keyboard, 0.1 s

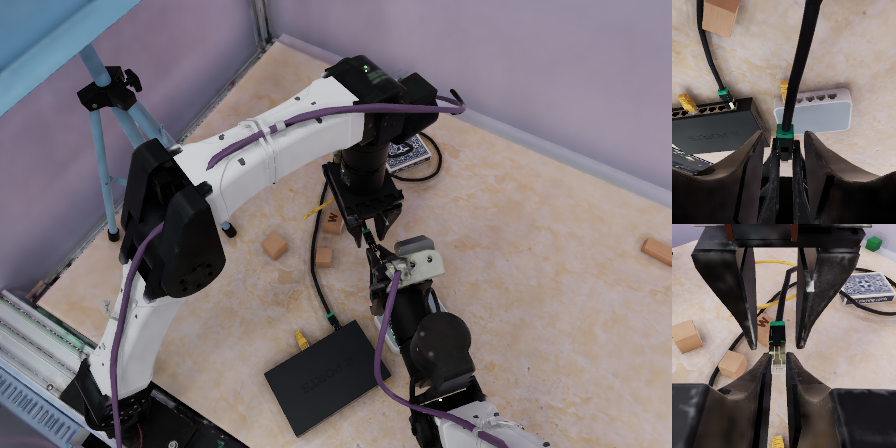R 57 637 301, -32 1 95, 95 1 32, 11. L 46 634 331, -1 100 -2, 94 1 33, 30. Camera 762, 0 88 48, 100 0 0

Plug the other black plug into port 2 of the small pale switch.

R> x11 L> x10
